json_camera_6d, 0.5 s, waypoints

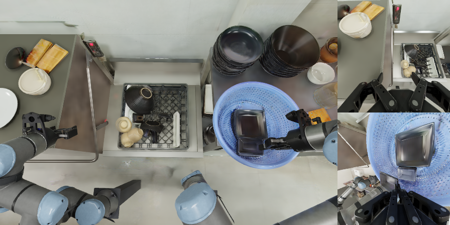R 371 137 676, -47 34 81, 88 22 42, 5. L -437 65 725, 0 -20 98, 100 0 0, 88. Camera 1268, -1 -29 -96
{"right": {"position": [0.371, 0.137, 0.676], "rotation": [0.033, -0.914, 0.404, 0.884, 0.215, 0.416], "gripper": 0.005}, "left": {"position": [-0.437, 0.065, 0.725], "rotation": [-0.004, -0.981, -0.196, 1.000, -0.005, 0.002], "gripper": 0.088}}

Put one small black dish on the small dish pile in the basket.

{"right": {"position": [0.409, 0.151, 0.724], "rotation": [-0.006, -0.906, 0.424, 0.850, 0.218, 0.480], "gripper": 0.000}, "left": {"position": [-0.437, 0.065, 0.725], "rotation": [-0.005, -0.981, -0.196, 1.000, -0.005, 0.001], "gripper": 0.088}}
